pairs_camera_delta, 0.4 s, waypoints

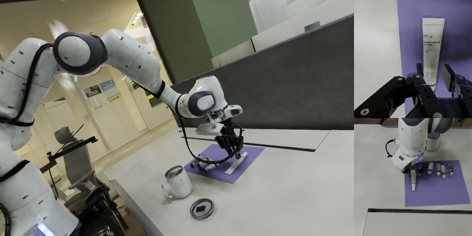R 242 156 750, 39 90 19, -52 4 86, 34. Camera 429, -39 -90 -19

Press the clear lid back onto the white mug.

position x=-68 y=-6 z=-52 rotation rx=+5.4 ry=+12.3 rz=+3.0 grip=-1
